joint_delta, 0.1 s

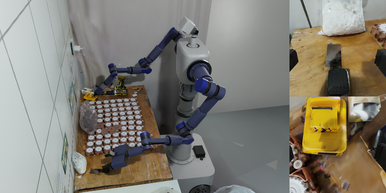R joints -50 91 63 -69 -15 82 53, 714 -245 78, 56 -31 -77, -48 -88 0, 81. L joints 63 94 -111 -88 -20 57 36, 633 536 89, 88 -15 -45, -17 -98 -1, 81. Camera 515 1619 1291, -9 -82 -56, -99 11 0

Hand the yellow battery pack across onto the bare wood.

R500500500500500500500501 L502501500500500500500501
